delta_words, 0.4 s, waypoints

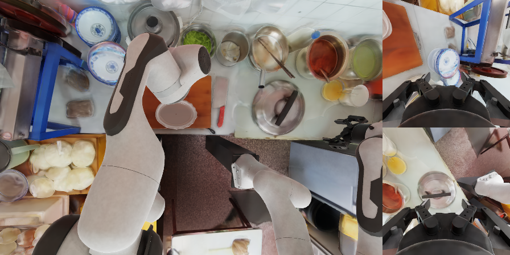R 692 619 -81, 0 100 -1, -59 -1 -80, 85. L -111 686 175, -65 75 13, -74 -66 15, 85. Camera 969, 14 99 -9, 99 -14 0

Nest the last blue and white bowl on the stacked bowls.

done
